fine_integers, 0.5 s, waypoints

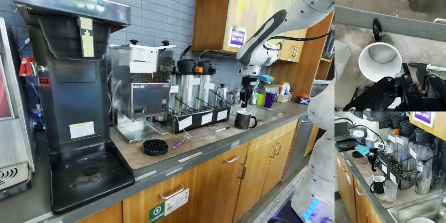R 421 -275 306, 1 0 -100, -13 99 0, 18. Camera -17 631 504, 75 -60 -27, -61 -79 5
42128,-27541,30613,-1977,31233,-52,1772

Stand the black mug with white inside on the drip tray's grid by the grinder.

42906,-28456,30277,-2536,31377,71,1715
